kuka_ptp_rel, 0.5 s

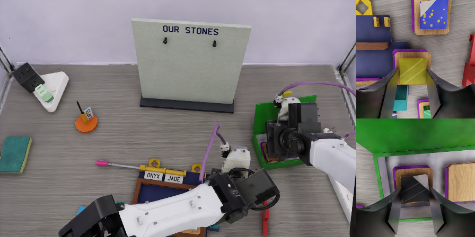R joints 2 105 61 -11 -1 -3, 416 -285 38, 57 5 -82, 10 -100 0, 40. L joints -65 130 104 -43 -27 -51, 262 -126 53, 55 -10 -83, -15 -99 2, 40. Camera -11 2 861, 54 -1 -84, -1 -100 1

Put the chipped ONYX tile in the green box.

R: PTP_REL {A1 -0.12, A2 -0.05, A3 -0.07, A4 0.01, A5 -0.06, A6 -0.10}
R: GRIP(0.0)
L: PTP_REL {A1 0.06, A2 0.13, A3 0.27, A4 -0.34, A5 0.16, A6 -0.14}
L: GRIP(0.0)
